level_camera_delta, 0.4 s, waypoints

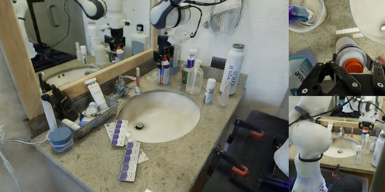R 105 393 981, 1 100 0, -71 1 -70, 65. Camera 498, 0 51 86, 100 0 0

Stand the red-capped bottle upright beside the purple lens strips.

R499466489499499500460
